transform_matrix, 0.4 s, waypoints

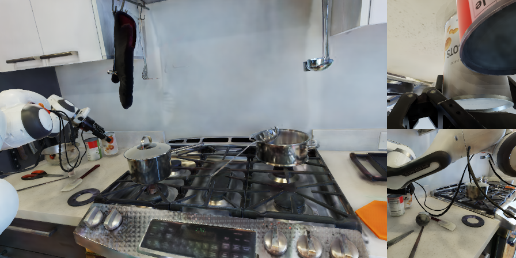R 537 -665 100, -30 -62 -73, 88 -48 5, 76. Camera -593 -25 438, 61 -74 -26, -79 -61 -10
matrix: 0.380 0.876 -0.297 0.537 0.624 -0.480 -0.616 -0.665 -0.682 0.049 -0.729 0.100; gripper: 0.076

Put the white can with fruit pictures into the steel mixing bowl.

matrix: 0.428 0.884 -0.186 0.542 0.496 -0.403 -0.769 -0.673 -0.755 0.237 -0.611 0.233; gripper: 0.036
